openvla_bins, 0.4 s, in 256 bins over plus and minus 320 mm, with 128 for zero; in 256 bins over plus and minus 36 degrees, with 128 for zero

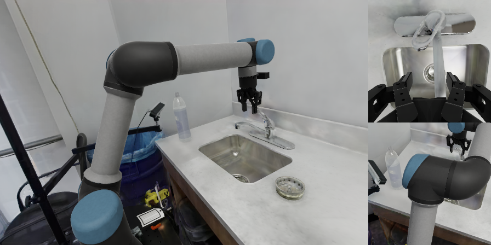R 303 -61 833, 17 93 33, 39 25 -89, 55. Camera 452, -16 -93 -33

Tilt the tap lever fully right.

135 125 134 128 128 128 165
